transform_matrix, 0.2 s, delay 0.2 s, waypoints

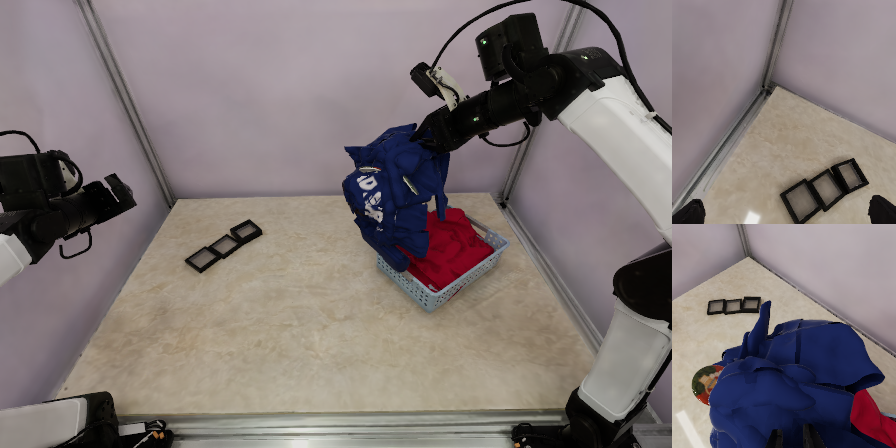R 378 -147 396, 53 61 -58, 74 -67 -3, 11. L 360 469 285, 88 21 -43, 35 -89 29, 91. Camera -166 -3 662, 76 1 -65, 0 -100 -2
right matrix: 0.406 0.744 0.531 0.378 0.420 -0.668 0.614 -0.147 0.812 -0.027 -0.583 0.396; gripper: 0.011
left matrix: 0.326 0.354 0.877 0.360 0.408 -0.889 0.208 0.469 0.853 0.290 -0.434 0.285; gripper: 0.091

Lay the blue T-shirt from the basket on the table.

right matrix: 0.308 0.775 0.552 0.358 0.369 -0.632 0.681 -0.089 0.877 -0.006 -0.480 0.422; gripper: 0.000
left matrix: 0.326 0.354 0.877 0.360 0.407 -0.889 0.208 0.469 0.853 0.290 -0.434 0.285
